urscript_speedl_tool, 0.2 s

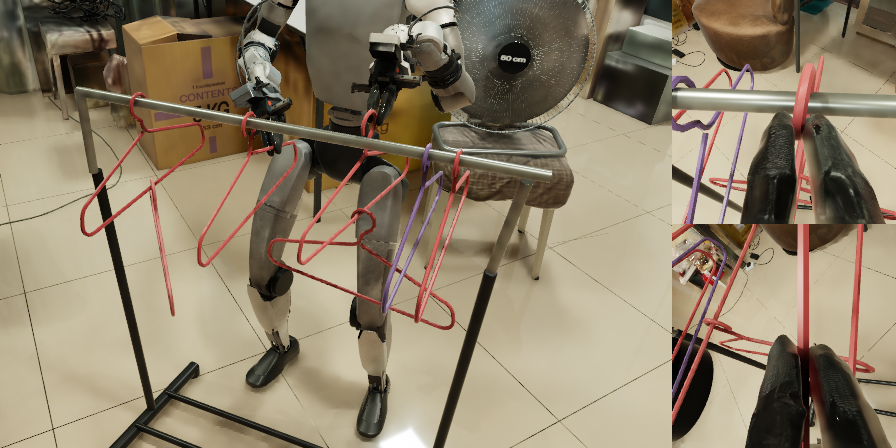R -91 488 975, 19 45 -87, -82 57 11, 6. L 80 372 866, -25 43 -87, -95 5 29, 6. Camera 1317, 3 55 83, 100 -5 0

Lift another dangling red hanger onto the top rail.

speedl(in_tool([0.000, 0.000, 0.000, 0.00, 0.00, 0.00]), a=5) # right
rq_move(255) # right
speedl(in_tool([-0.013, 0.030, 0.035, 0.00, 0.00, 0.00]), a=5) # left
rq_move(255) # left
